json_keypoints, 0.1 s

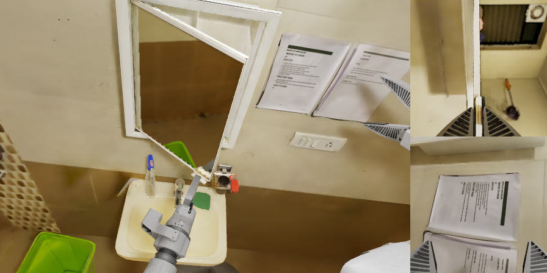R 348 -322 832, 94 1 -33, 33 3 94, 119. L 421 87 487, 81 -59 -1, 0 -1 100, 10. Camera -5 332 1257, 58 -32 -75, -31 -94 16
{"right": {"points": [234.3, -322.7, 871.6, 325.0, -324.2, 766.8, 370.4, -319.5, 897.8]}, "left": {"points": [324.0, 158.1, 487.4, 421.0, 87.3, 501.6, 420.9, 87.5, 471.8]}}

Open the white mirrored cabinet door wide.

{"right": {"points": [234.3, -322.7, 871.6, 325.0, -324.2, 766.9, 370.4, -319.5, 897.7]}, "left": {"points": [310.5, 184.1, 486.2, 407.0, 112.8, 498.9, 407.0, 112.8, 472.5]}}
